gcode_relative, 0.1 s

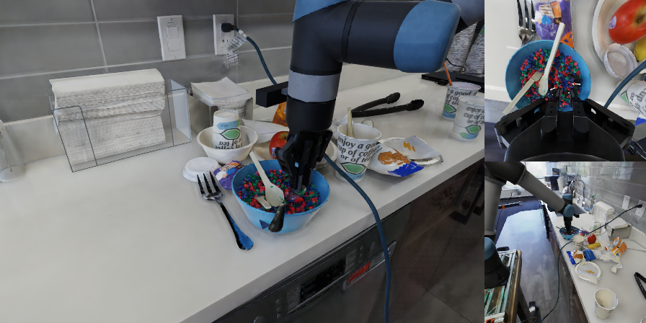R 511 330 73, 1 0 -100, 17 -99 0, 20. Camera 194 658 361, 73 -47 -50, -54 -84 0

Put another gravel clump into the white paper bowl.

G91 G1 X0.0 Y0.0 Z0.6 A0.0 B0.0 C0.0 S20.0
